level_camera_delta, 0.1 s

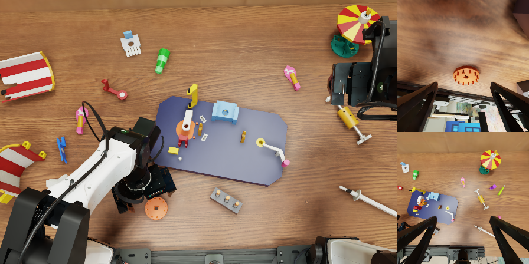R 283 538 280, -1 88 48, 100 0 1, 92. L -120 842 114, 13 94 -32, 91 1 40, 92. Camera 886, 0 94 33, 100 0 0

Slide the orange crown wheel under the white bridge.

L502505499502500501500
